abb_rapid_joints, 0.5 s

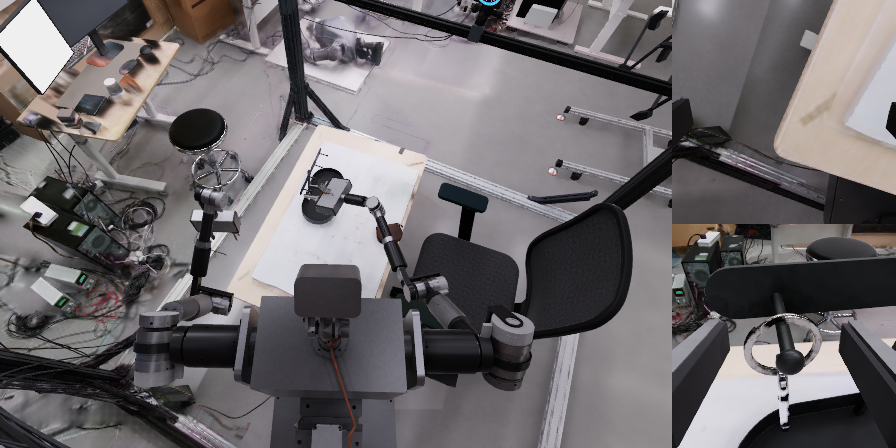R joints 138 -105 -97 -35 63 50 -80, 680 115 179, 40 85 -35, 91 -43 1, 44. L joints -111 -86 103 -110 -10 132 -17, 466 428 174, -2 2 -100, 1 -100 -2, 82. Camera -142 -20 1408, 48 2 -88, 2 -100 -1
T_ROB_R: MoveAbsJ [138.1,-104.7,-96.5,-34.8,63.1,49.8,-80.0], vmax, fine, tool0;
T_ROB_R: g_MoveTo 43.8;
T_ROB_L: MoveAbsJ [-111.5,-86.0,102.7,-110.3,-9.8,131.5,-17.1], vmax, fine, tool0;
T_ROB_L: g_MoveTo 81.9;

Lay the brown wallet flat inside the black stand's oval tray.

T_ROB_R: MoveAbsJ [135.6,-100.8,-99.6,-47.4,61.3,54.6,-69.8], vmax, fine, tool0;
T_ROB_R: g_MoveTo 82.0;
T_ROB_L: MoveAbsJ [-111.8,-85.8,102.5,-110.0,-9.9,131.6,-16.9], vmax, fine, tool0;
